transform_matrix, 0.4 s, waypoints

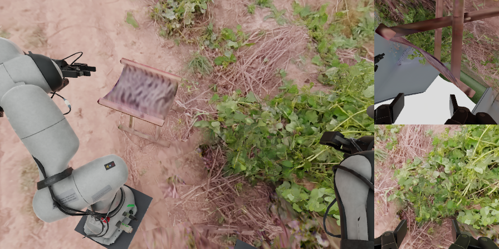R 371 -296 544, 41 15 -90, -6 -98 -19, 70. L 427 635 344, 39 -92 -11, 74 38 -56, 70. Camera 11 -15 1114, 41 18 -90, 41 -91 0
right matrix: 0.911 -0.058 0.408 0.371 -0.131 -0.980 0.152 -0.296 0.391 -0.192 -0.900 0.544; gripper: 0.070
left matrix: -0.552 0.740 0.385 0.427 -0.134 0.377 -0.916 0.635 -0.823 -0.557 -0.109 0.344; gripper: 0.070

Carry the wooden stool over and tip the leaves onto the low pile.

right matrix: 0.887 -0.003 0.462 0.346 -0.012 -1.000 0.015 -0.364 0.462 -0.019 -0.887 0.524
left matrix: -0.573 0.702 0.422 0.426 -0.151 0.416 -0.897 0.636 -0.805 -0.578 -0.133 0.344
